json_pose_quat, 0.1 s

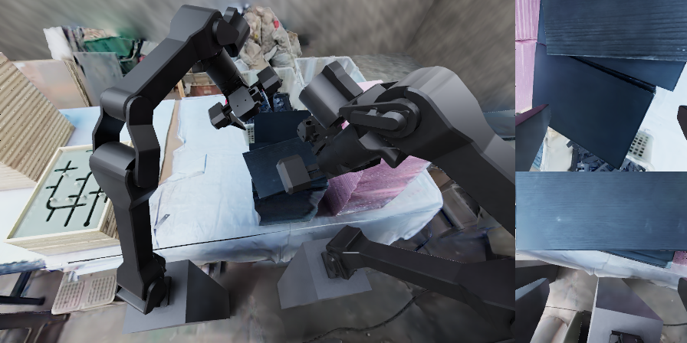R 147 -165 417, 35 7 -93, 21 -98 1, 86. L 343 -68 423, 6 -48 -88, -14 87 -48, 85. Camera -80 -8 766, 58 -9 -81, -14 -99 0
{"right": {"position": [0.147, -0.165, 0.417], "rotation": [0.014, -0.978, -0.103, -0.182], "gripper": 0.086}, "left": {"position": [0.343, -0.068, 0.423], "rotation": [0.011, -0.076, 0.966, -0.247], "gripper": 0.085}}

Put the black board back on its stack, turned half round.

{"done": true}
